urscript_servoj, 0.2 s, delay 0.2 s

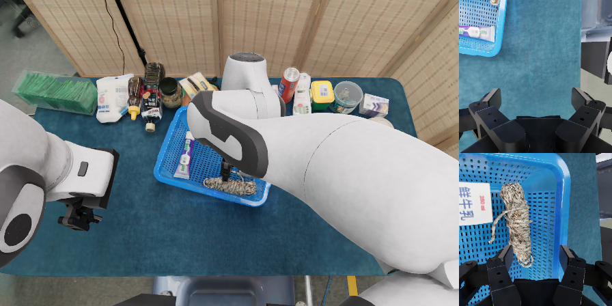R joints 9 22 14 -112 9 113 74, 461 -1 145, -41 8 -91, -89 16 42, 56. L joints 0 -41 0 -154 0 113 45, 329 250 314, 0 1 -100, -100 0 0, 85. Camera 231 -21 843, 37 3 -93, 7 -100 0
servoj([0.1635, 0.3882, 0.2487, -1.9576, 0.1593, 1.9744, 1.2957]) # right
rq_move(87) # right
servoj([-0.0039, -0.7087, -0.0024, -2.6874, 0.0029, 1.9768, 0.7798]) # left
rq_move(0) # left

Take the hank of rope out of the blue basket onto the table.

servoj([0.1889, 0.5270, 0.2441, -1.9455, 0.1239, 2.0987, 1.2910]) # right
